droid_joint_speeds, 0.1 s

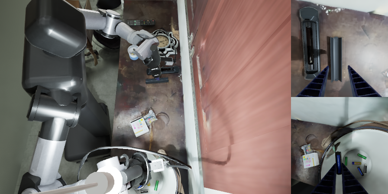R joints 26 -64 -52 -126 -87 84 -81, 282 -440 264, 51 12 -85, 2 -99 -13, 14. L joints -53 30 -44 -90 43 86 39, 439 66 79, 28 -11 -95, -9 -99 9, 45. Camera 251 -472 1117, 7 37 -93, 98 -19 0

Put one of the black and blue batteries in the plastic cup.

[-0.12, 0.01, -0.03, -0.07, -0.32, 0.00, 0.31, 1.00, 0.17, 0.16, 0.17, -0.41, 0.11, 0.00, -0.14, 0.56]
